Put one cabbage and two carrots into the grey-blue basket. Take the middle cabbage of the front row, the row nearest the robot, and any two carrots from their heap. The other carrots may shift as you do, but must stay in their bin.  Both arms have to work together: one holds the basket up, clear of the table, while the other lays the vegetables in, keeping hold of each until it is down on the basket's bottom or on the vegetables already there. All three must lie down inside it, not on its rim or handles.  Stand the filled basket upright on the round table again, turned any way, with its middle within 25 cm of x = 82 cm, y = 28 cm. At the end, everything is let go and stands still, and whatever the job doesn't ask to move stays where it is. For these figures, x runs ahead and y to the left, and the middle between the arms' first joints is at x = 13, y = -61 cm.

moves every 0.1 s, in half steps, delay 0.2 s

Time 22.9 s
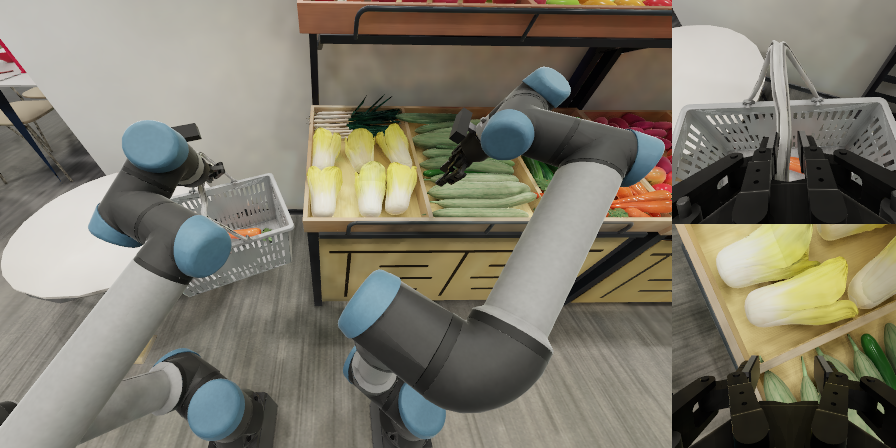C546 R590605402477590536546478586049 L417600389476571567593496538018

R670500497507524495500
R670500497507522495500
R669502498508522492500
R669502498508518492500
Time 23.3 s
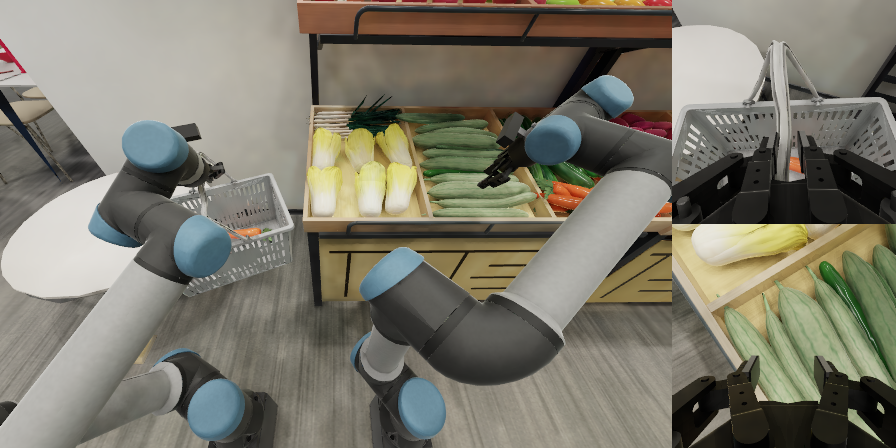C546 R617606402484590541556474579049 L417600389476571567593496538018

R671502499508516492500
R671504499508512494500
R670506501508510494500
R669508499508508494500
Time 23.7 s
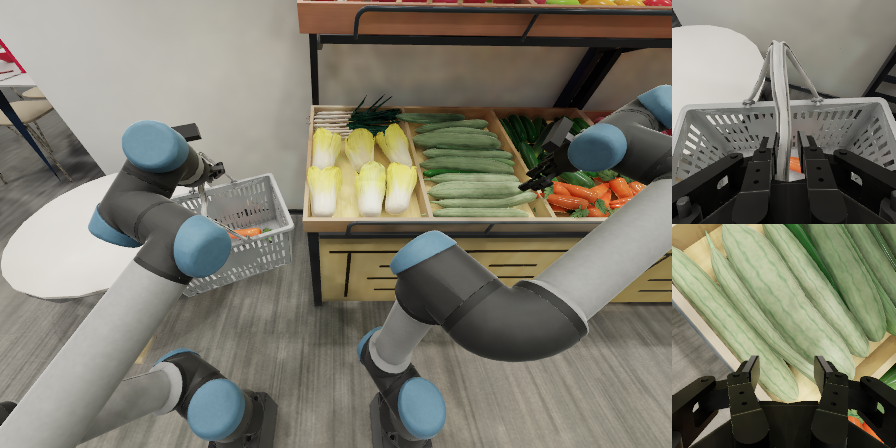C546 R648608402492589546563469571049 L417600389476571567593496538018

R670508501508508492500
R669508499508508492500
R668506500508508492500
R652506500506506493500
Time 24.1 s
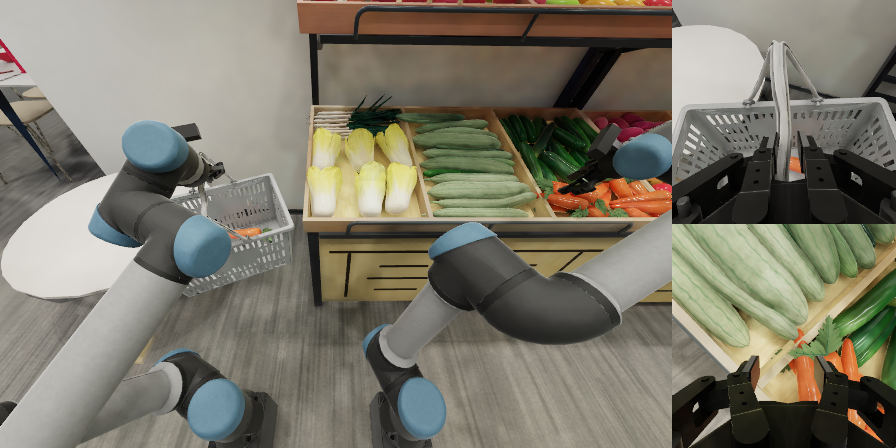C546 R683611402499586550566463566049 L417600389476571567593496538018

R635506501506506493500
R602504500505504496500
R577500497503504497500
R539498499
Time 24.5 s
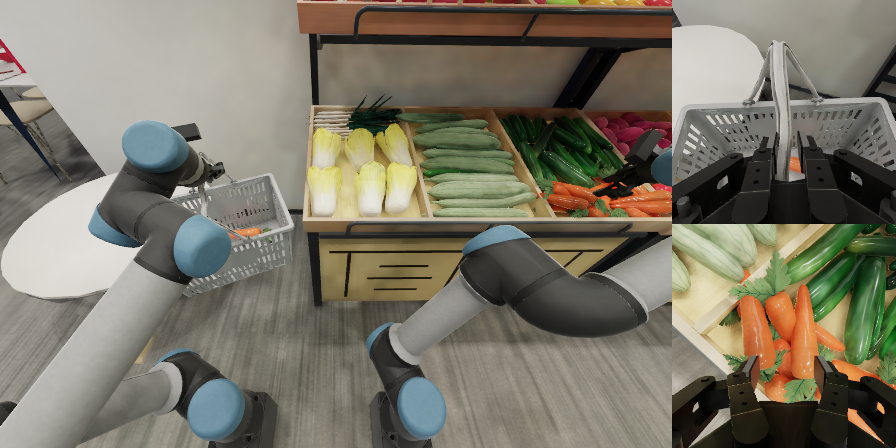C546 R704612402503585553566459562049 L417600389476571567593496538018

R516496497
R501496497
R499494498
R499494498
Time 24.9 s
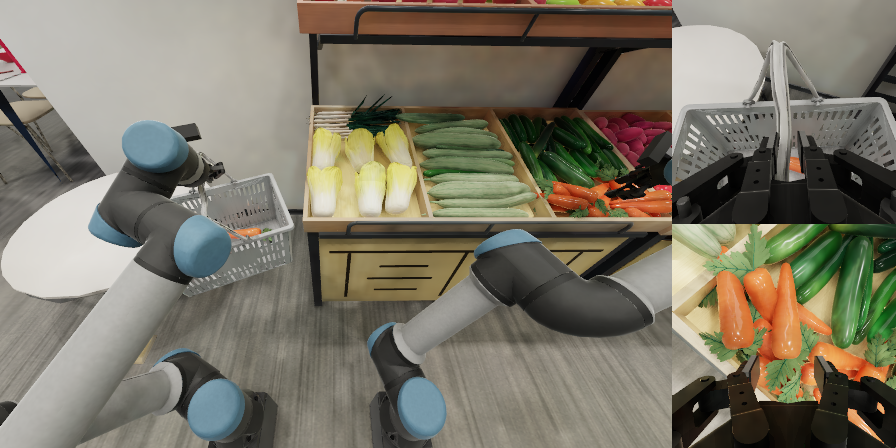C546 R709612402504585553567458562049 L417600389476571567593496538018

R499494498
R499496498
R500496500
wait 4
R501512508499500503500
R500524515498500505500
R502546530495500509500
R503560538491500510500
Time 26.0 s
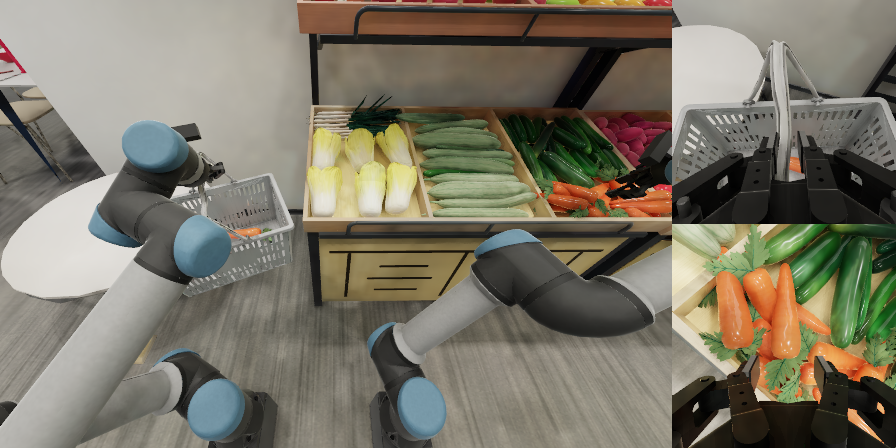C546 R709614404502585552567460562049 L417600389476571567593496538018

R505560537491502510500
R502550530492502508500
R500538522494502507500
R500536520493500505500
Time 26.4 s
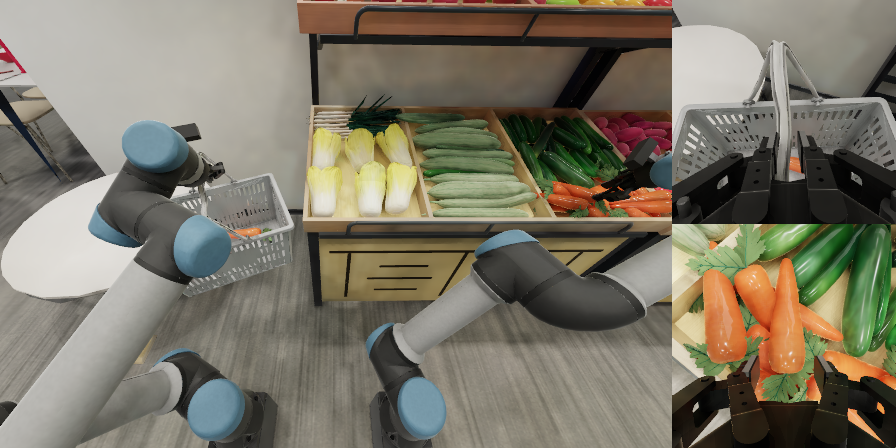C546 R710623409499587549570466563049 L417600389476571567593496538018

R500522511
R501512506
R501504502
R501504502
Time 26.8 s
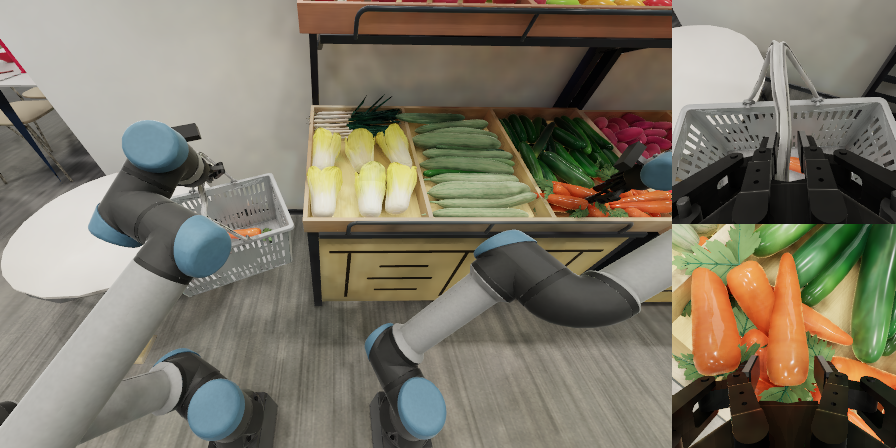C546 R710626411497588547570469564049 L417600389476571567593496538018

R500504500
hold
hold
R501502502500500500460
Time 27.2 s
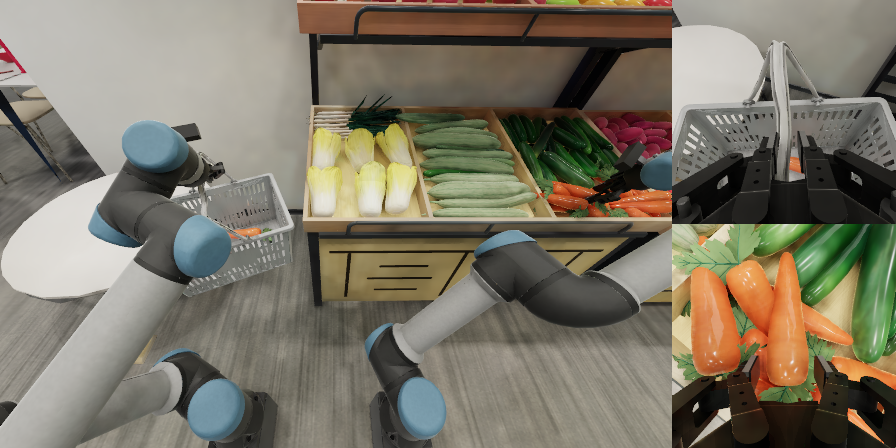C546 R710627411497588547570469564049 L417600389476571567593496538018

R501502502500500500460
R500502500500500500460
R500502500501500502464
R500502500501500502466
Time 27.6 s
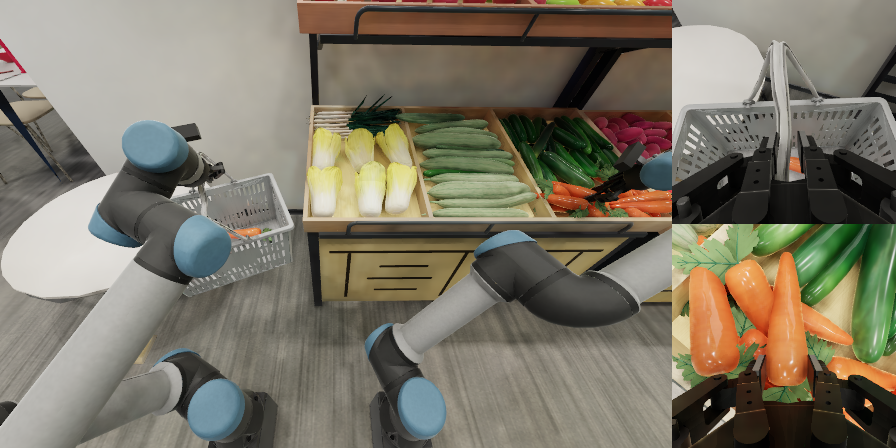C546 R710627411497588547570469564034 L417600389476571567593496538018

R500500500500500500466
R500500500500500500466
hold
hold
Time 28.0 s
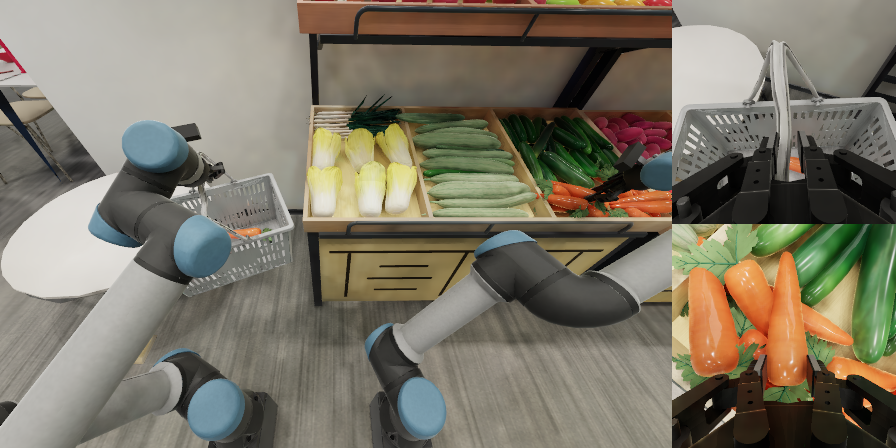C546 R710627411497588547571469564034 L417600389476571567593496538018

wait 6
R501486491501500497490
R501470482504500494490
R482440464507498491490
R464418452509498490490
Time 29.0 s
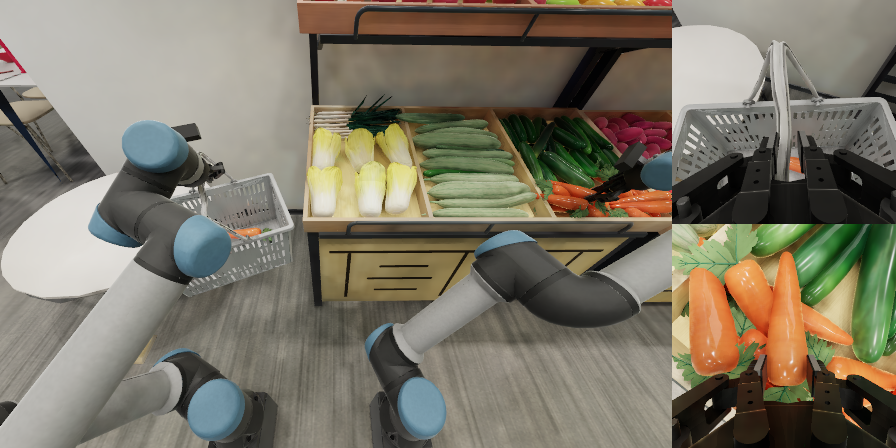C546 R710625410497588547570468564034 L417600389476571567593496538018

R429400441509498490490
R409398441507498491490
R372426461503494497490
R355456481498492501490
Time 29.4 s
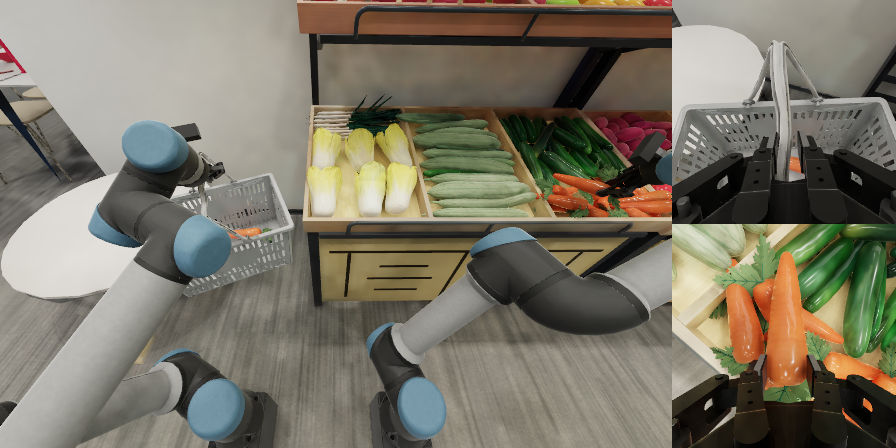C546 R700610401502586552568461563034 L417600389476571567593496538018

R338486502495492504490
R337494506493492505490
R337500511493492505490
R337500511493490505490
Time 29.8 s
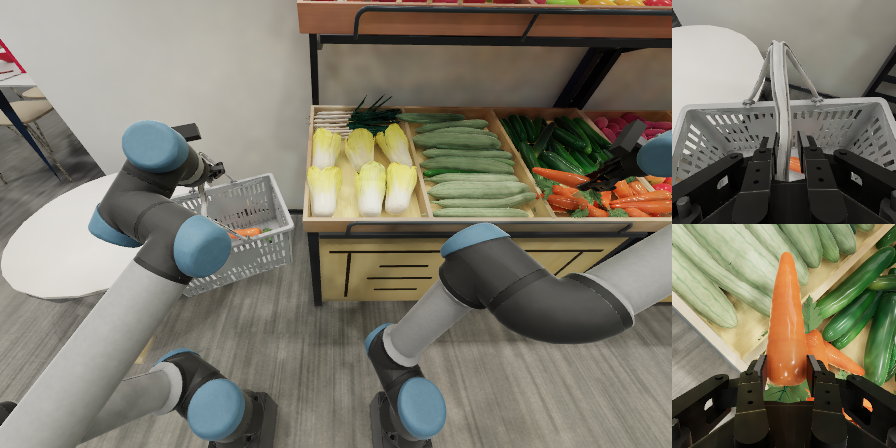C546 R672605399497587550565464567034 L417600389476571567593496538018

R337500511493490505490
R336500509493488505490
R337498506493486505490
R337498505493484505490
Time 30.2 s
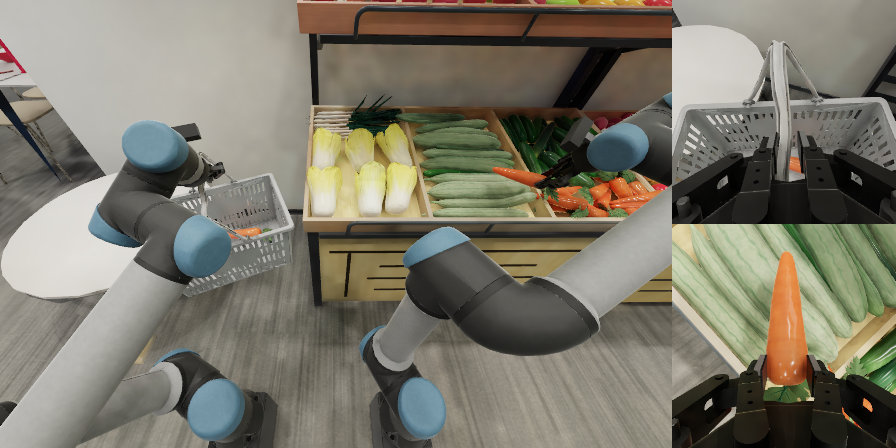C546 R643606401491589546562469572034 L417600389476571567593496538018

R337496505493482505490
R336496503493480505490
R336494503495478504490
R337494500495478504490
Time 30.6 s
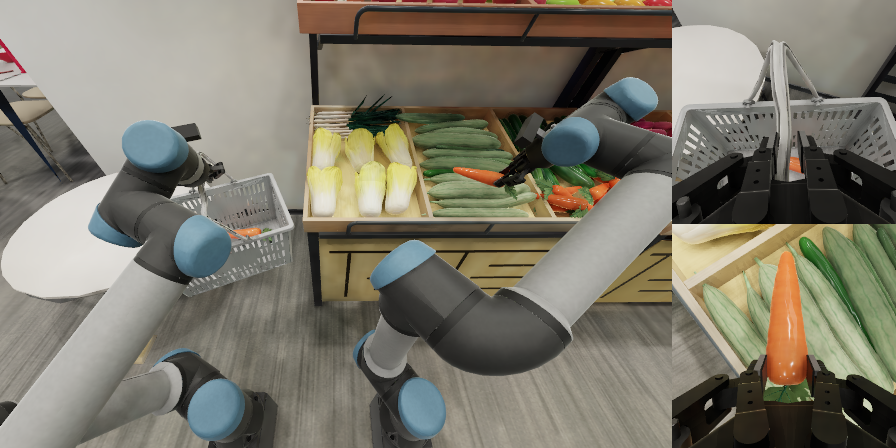C546 R614605402483590541554474580034 L417600389476571567593496538018

R337494500495478504490
R337494500495478504490
R337494500495476504490
R337494500495476504490
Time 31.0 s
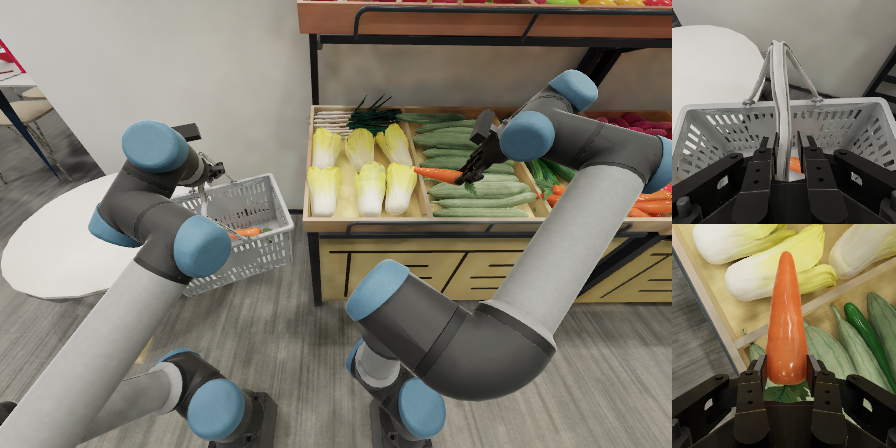C546 R584604403475590535543478587034 L417600389476571567593496538018

R337494500493476505490
R338492502493478503490
R338492504493476503490
R339494506493476503490
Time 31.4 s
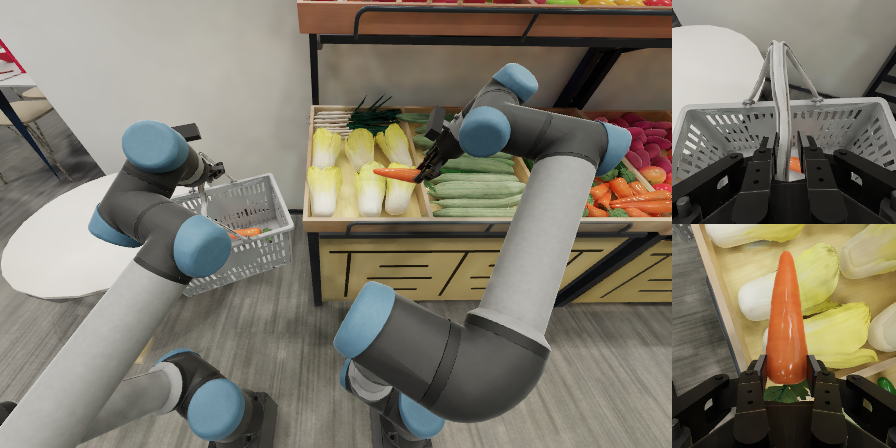C546 R554604403467591527530483594034 L417600389476571567593496538018

R339494510491474504490
R340494512488474503490
R341494514487472501490
R341496514487472501490
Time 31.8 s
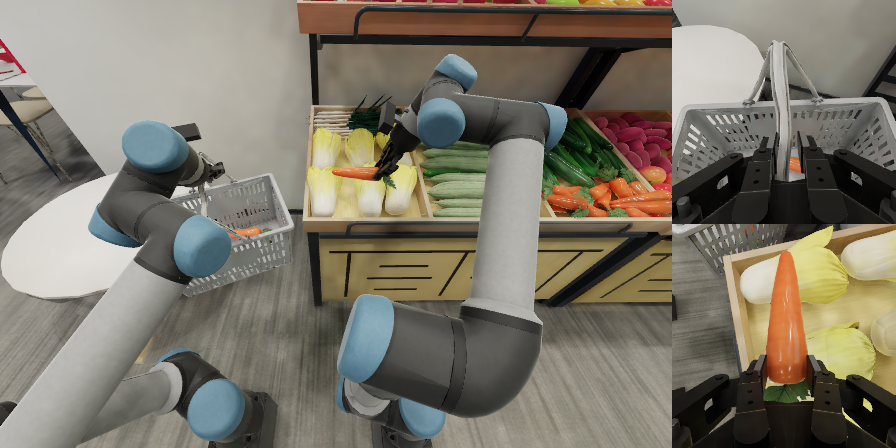C546 R525603405462591516515489598034 L417600389476571567593496538018

R340498512488472503490
R340502512489474505490
R338508508491474504490
R340512507493476503490
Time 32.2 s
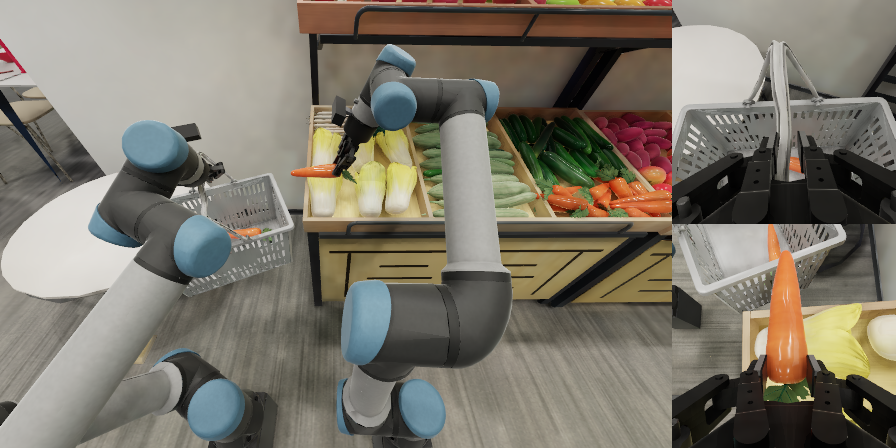C546 R496602407459591502498497600034 L417600389476571567593496538018

R340516503497476503490
R340520503498478505490
R354520499498480505490
R372518500498482505490
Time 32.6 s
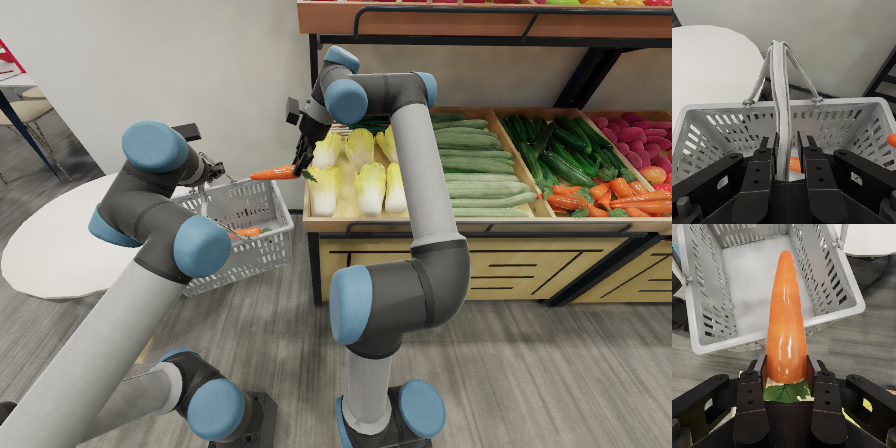C546 R467605408457590493483500598034 L417600389476571567593496538018

R409512500499486503490
R433510500501490502490
R467504499
R484502498
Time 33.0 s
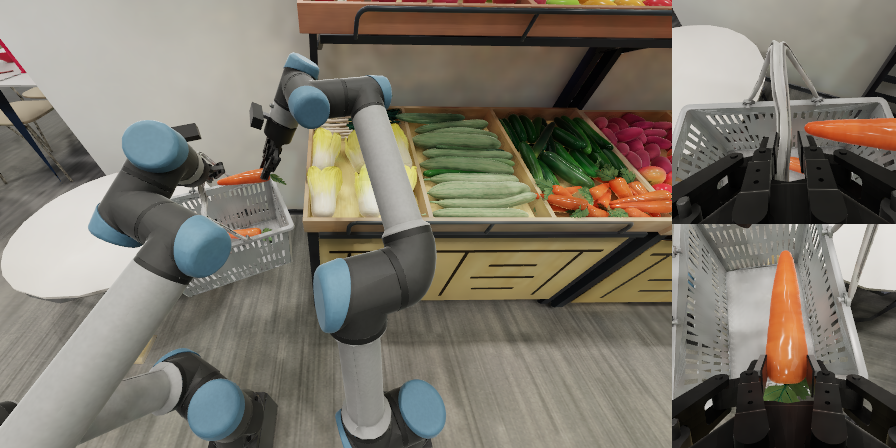C546 R448608408456589488473500596034 L417600389476571567593496538018

hold
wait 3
R487508495498498505490
R475516487496494510490
R451532473493490520490
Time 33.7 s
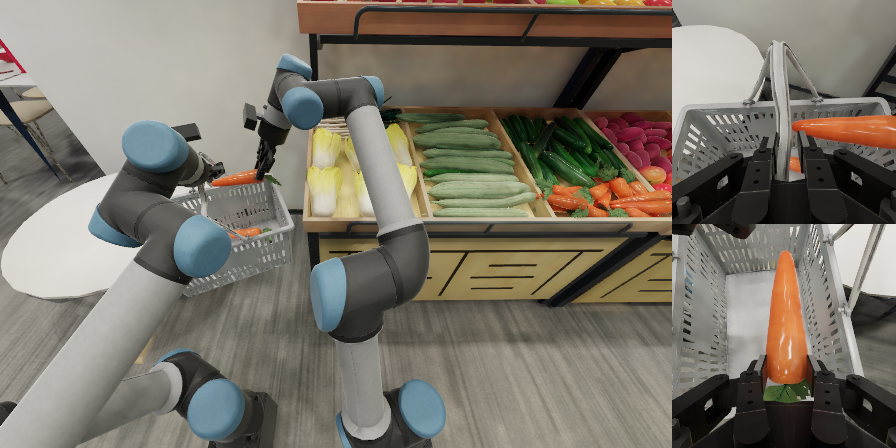C546 R445609408455588487472500596034 L417600389476571567593496538018

R437540464491486525490
R439560459492484521490
R450570458495484513490
R475584461499488494490
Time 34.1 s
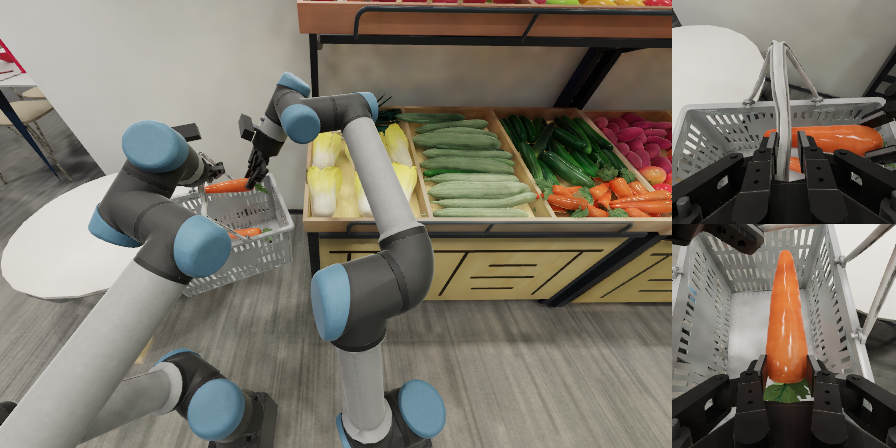C546 R435618402445581478464501593034 L417600389476571567593496538018

R491590465501490482490
R509594470503490472490
R513594470503490472490
R516586467504490474490
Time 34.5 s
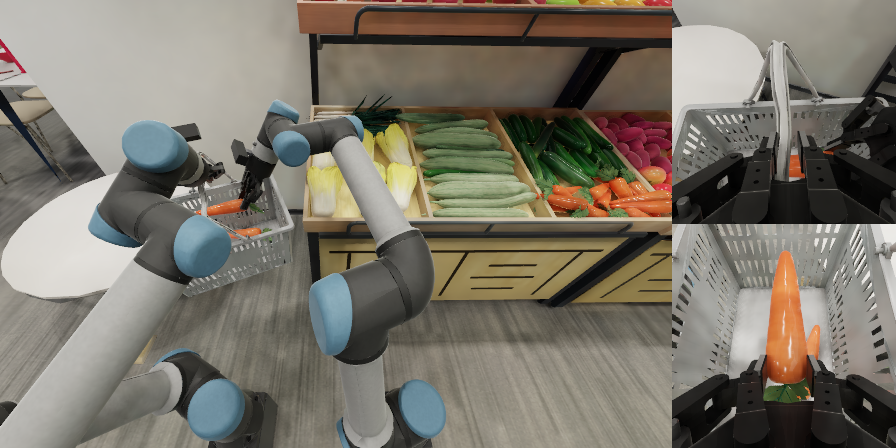C546 R433633397454585475459504591034 L417600389476571567593496538018

R516580465503490477490
R517570462502488480490
R517566462501486482490
R518560462499484483490
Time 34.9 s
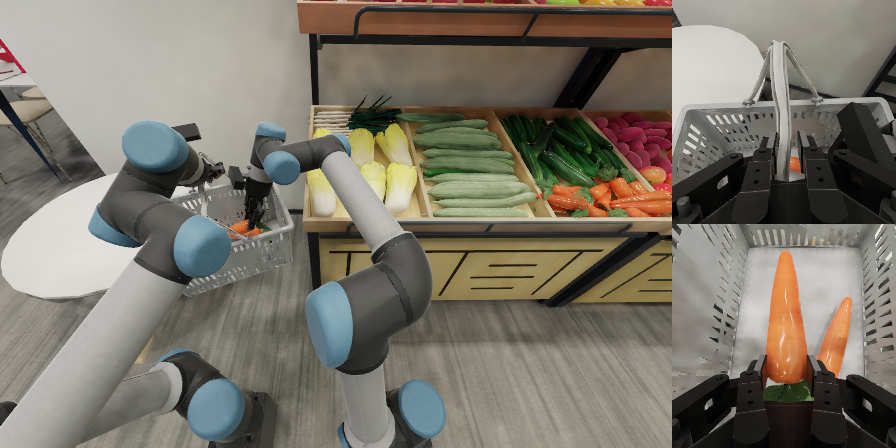C546 R436650390470592474453510588034 L417600389476571567593496538018

R520558461500484485490
R517548464501486487490
R515542470500488489490
R508522483499494494490
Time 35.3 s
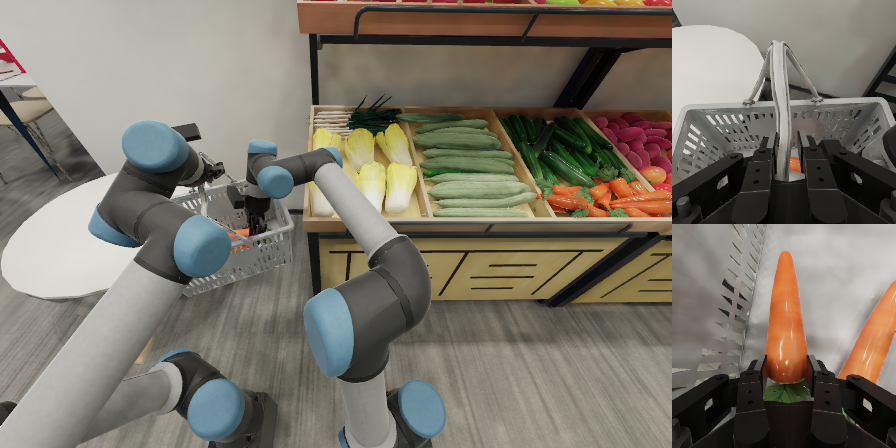C546 R439659385480594471447514584034 L417600389476571567593496538018

R505508491
hold
hold
hold
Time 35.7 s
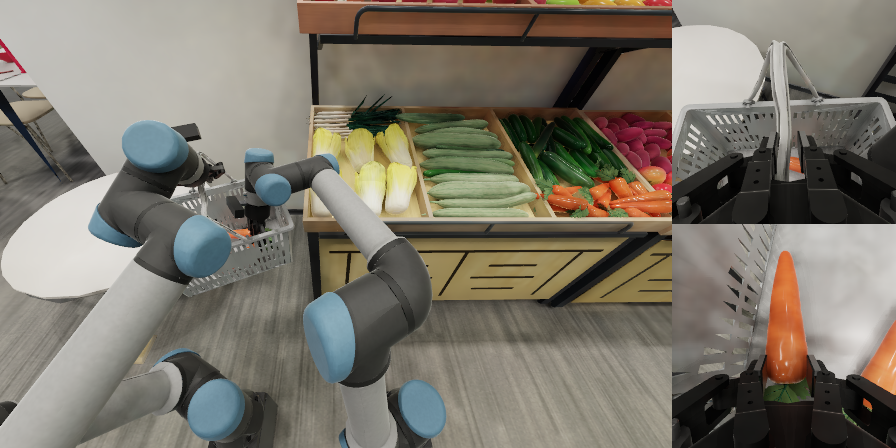C546 R439662383484594471445516582034 L417600389476571567593496538018

R502502499
R502504499
R502504499
R500504500
R501504502
R501506502
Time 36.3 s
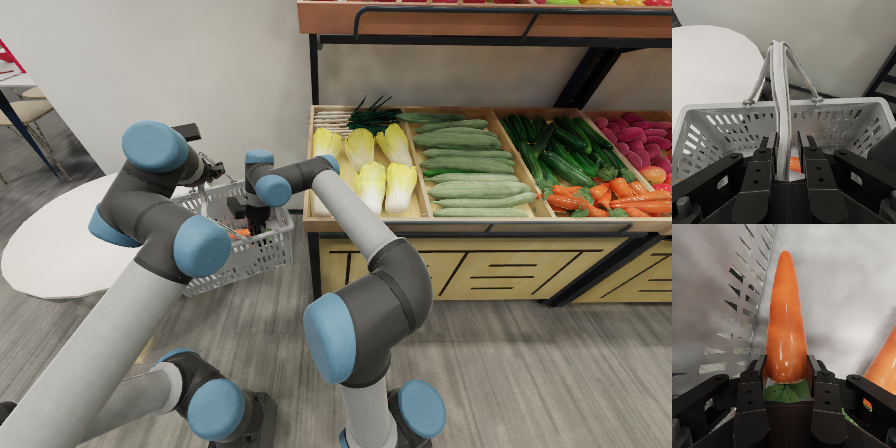C546 R440663382484594471445516582034 L417600389476571567593496538018

R500506500
R500506500
R501504502
R501506502
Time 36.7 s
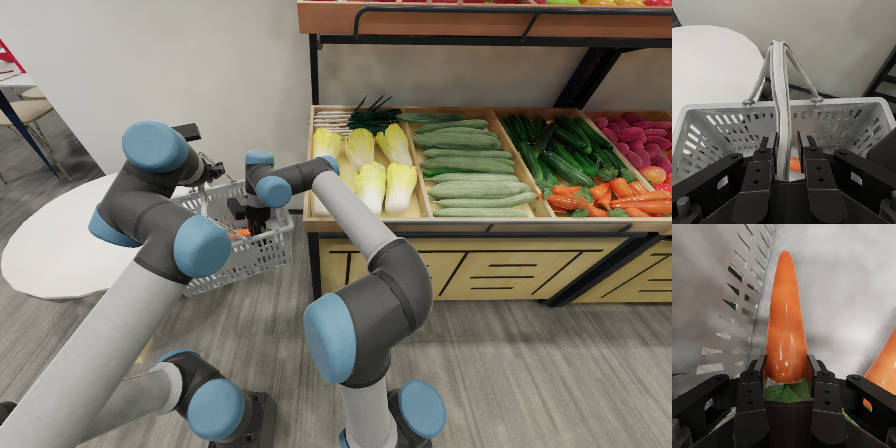C546 R439664382484594471445516582034 L417600389476571567593496538018

R501506502
R501508502
R500500500
hold
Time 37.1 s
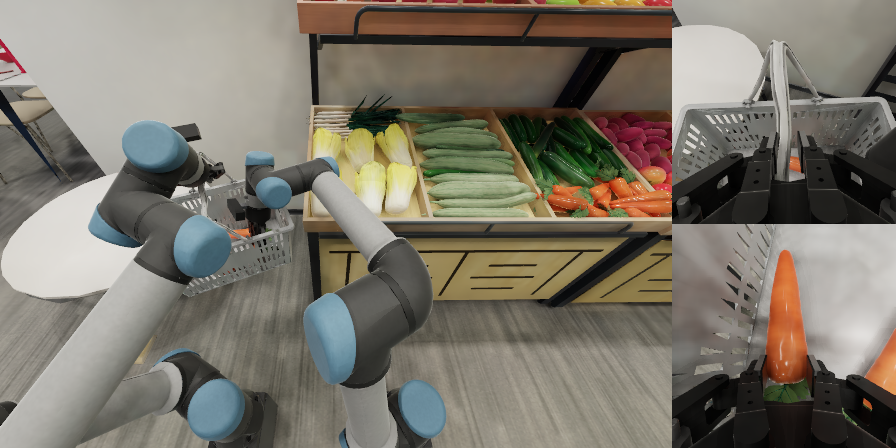C546 R439664382484594471445516582034 L417600389476571567593496538018

hold
hold
R501504502
R501504502
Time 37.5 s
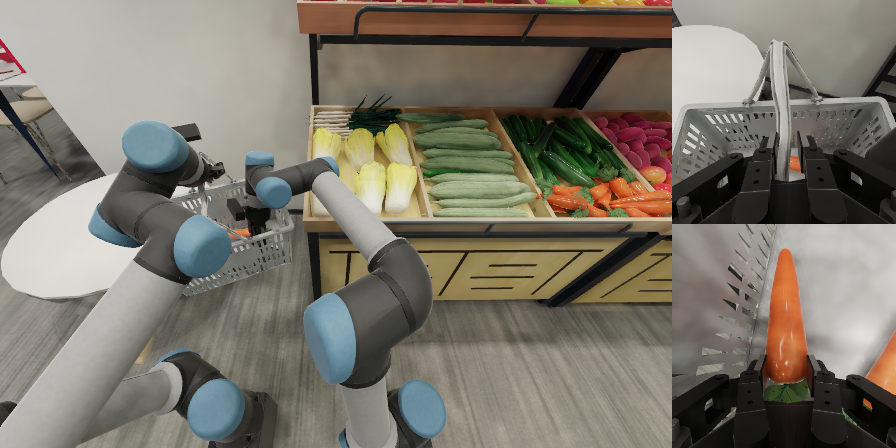C546 R439664382484594471445516582034 L417600389476571567593496538018

R501504502
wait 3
R500502500500500500515
R500502500500500500515
R498484505499504503515
R498466510500506504511
R494432522499512509500
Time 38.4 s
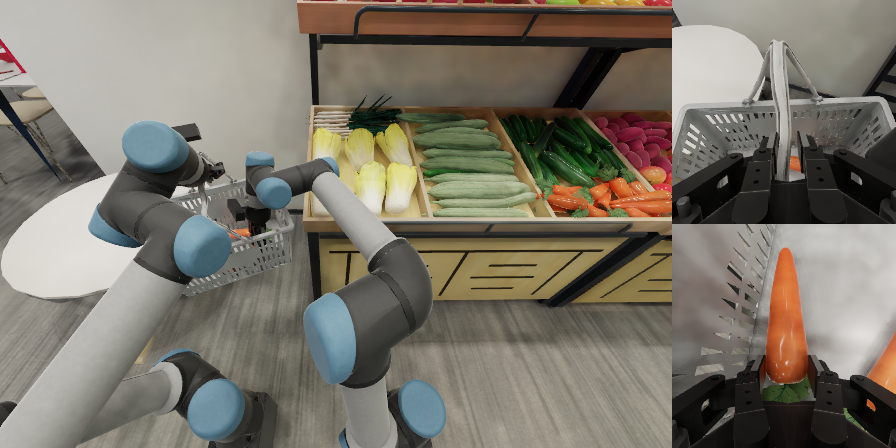C546 R439664383483594471445516582048 L417600389476571567593496538018

R492410527499516513500
R495382539501522517500
R498374546503522518500
R505358559508522518500
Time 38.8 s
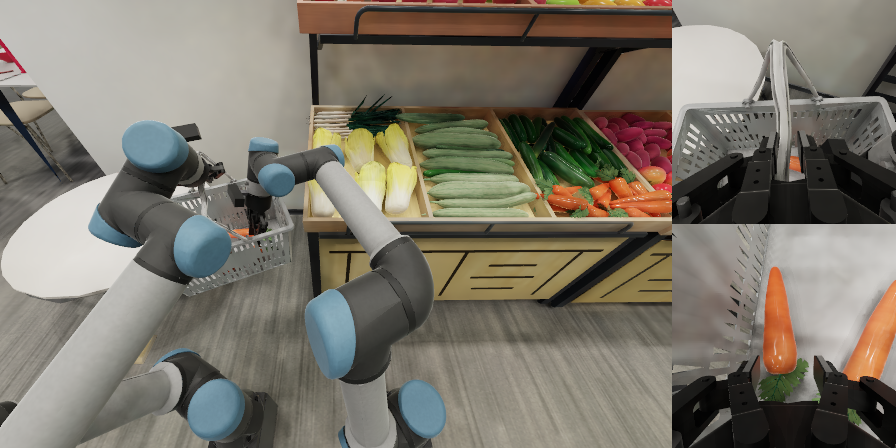C546 R438650387474592472452513587048 L417600389476571567593496538018

R510352565509520520500
R543358560510528518500
R570368553511536515500
R613400530507546506500
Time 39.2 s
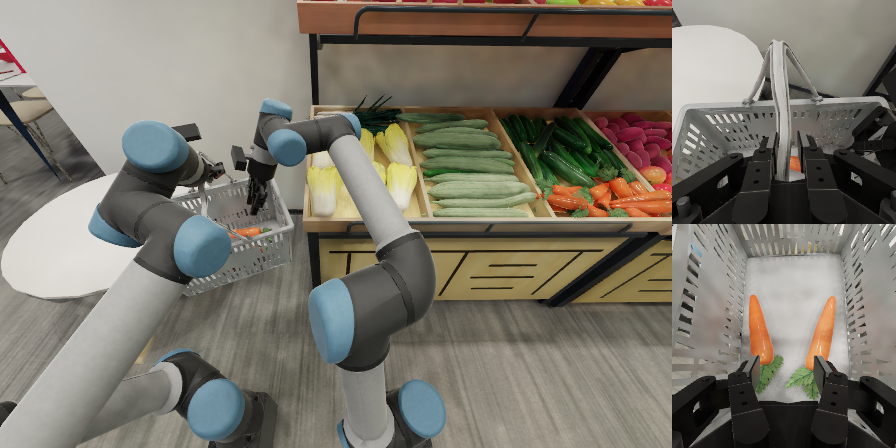C546 R443622400459590483467503594048 L417600389476571567593496538018

R634422514507550501500
R655448497503554497500
R658454493505556496500
R654468493503564497500
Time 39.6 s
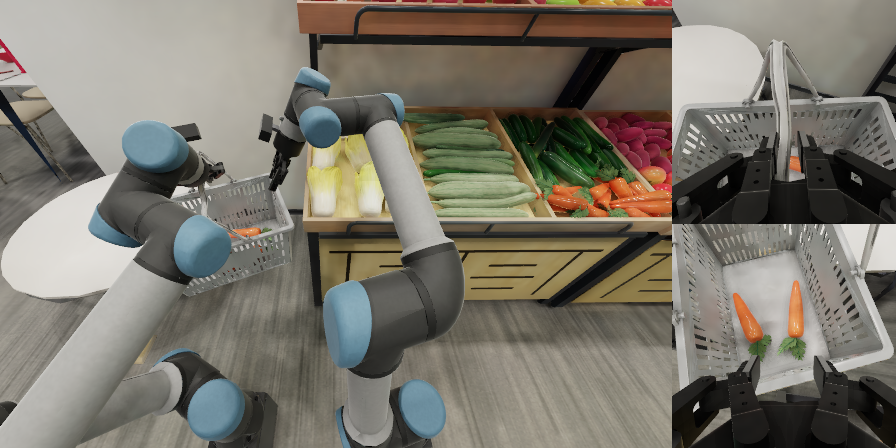C546 R464610403456590498494499600048 L417600389476571567593496538018

R647478494503570497500
R629492493502576499500
R616498492500576500500
R601506492501576502500
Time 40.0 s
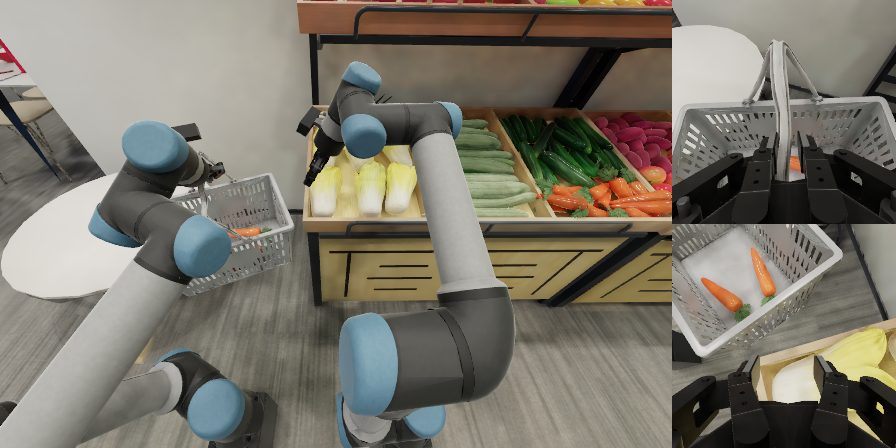C546 R491607402461591517536498593048 L417600389476571567593496538018

R595508494501576502500
R590512492503576501500
R586514494501576502500
R586514492501574502500
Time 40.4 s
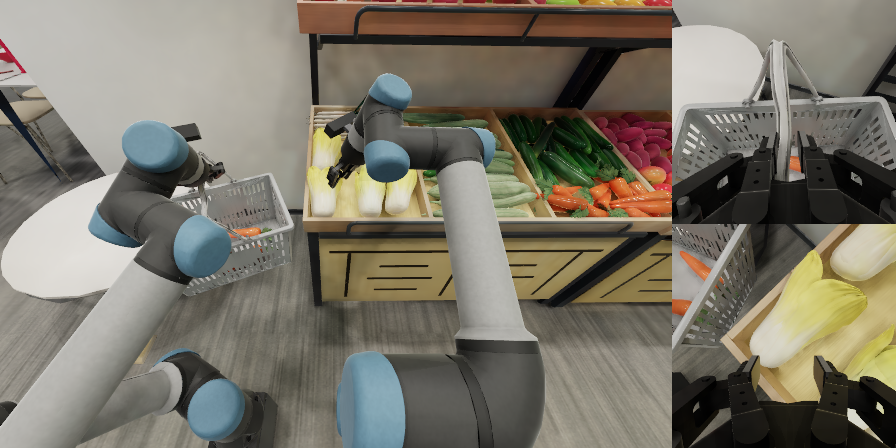C546 R509609401473590533576499565048 L417600389476571567593496538018

R584514492501576502500
R577512491501568502500
R567512493501562502500
R550506494501544502500
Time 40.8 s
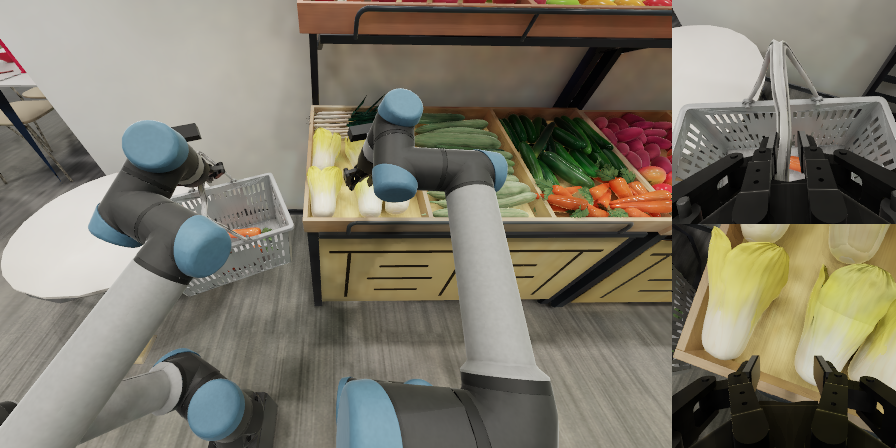C546 R524612400490590542597500523048 L417600389476571567593496538018

R537504495502532499500
R518500497502516499500
R507498497502506499500
R499496498
